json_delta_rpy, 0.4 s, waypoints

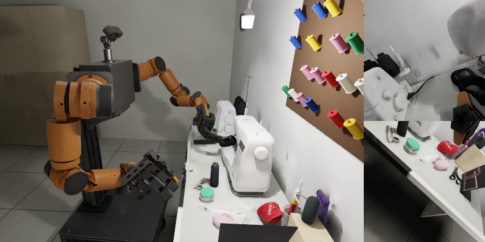R 343 -542 195, 79 3 -61, -3 100 1, 150, tips -94 -46 167, -184 -207 116, -160 -231 112, -38 -91 42, -19 -109 35. L 547 84 176, 86 21 -47, 35 -91 22, 111, tips -95 60 160, -149 177 145, -124 198 142, -37 91 43, -19 109 34. Camera 456 -1215 715, -10 93 -34, 99 10 0

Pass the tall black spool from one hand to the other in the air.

{"right": {"thumb": {"thumb_x": 0.1, "thumb_y": 0.1, "thumb_z": 0.0}, "index": {"index_x": 0.1, "index_y": 0.0, "index_z": 0.1}, "middle": {"middle_x": 0.0, "middle_y": 0.0, "middle_z": 0.1}, "ring": {"ring_x": -0.1, "ring_y": 0.0, "ring_z": -0.1}, "little": {"little_x": -0.4, "little_y": -0.2, "little_z": -0.8}}, "left": {"position": {"x": -18.3, "y": -5.6, "z": 12.0}, "rotation": {"roll": 0.1, "pitch": -0.1, "yaw": 0.0}, "grip": 0.73, "thumb": {"thumb_x": 0.5, "thumb_y": 0.0, "thumb_z": -0.1}, "index": {"index_x": -0.1, "index_y": 0.1, "index_z": -0.1}, "middle": {"middle_x": -0.2, "middle_y": 0.2, "middle_z": -0.1}, "ring": {"ring_x": 0.0, "ring_y": 0.1, "ring_z": 0.1}, "little": {"little_x": -0.2, "little_y": 0.2, "little_z": -0.5}}}
